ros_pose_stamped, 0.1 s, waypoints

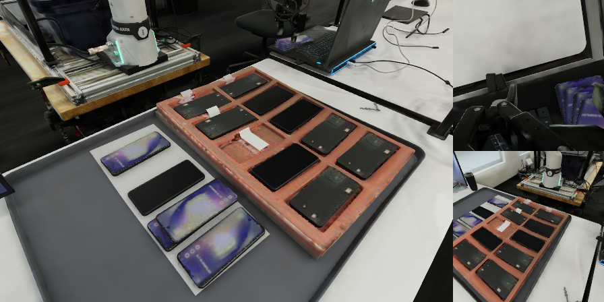R 357 422 101, 0 2 -100, -94 34 0, 80. Camera 858 -480 466, -47 54 -69, 74 67 2
pose: {position: {x: 0.3573, y: 0.4222, z: 0.1012}, orientation: {x: -0.572, y: 0.820, z: 0.007, w: 0.006}}
gripper: {position: 0.0800}

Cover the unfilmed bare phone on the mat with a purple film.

pose: {position: {x: 0.3407, y: 0.5139, z: 0.1009}, orientation: {x: -0.562, y: 0.827, z: -0.001, w: 0.000}}
gripper: {position: 0.0802}
